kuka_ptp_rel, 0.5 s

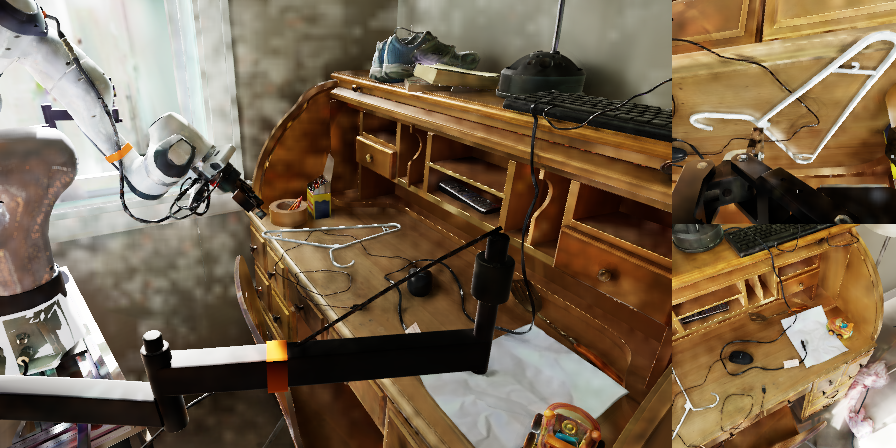R joints 90 47 -59 -141 20 185 51, 559 156 276, 59 -31 -75, 44 90 -3, 88. Camera 11 -854 751, 57 71 -41, 78 -62 0

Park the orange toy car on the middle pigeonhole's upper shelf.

PTP_REL {A1 -3.74, A2 -1.78, A3 -2.15, A4 -1.38, A5 -0.32, A6 1.41, A7 -2.97}
GRIP(87.8)
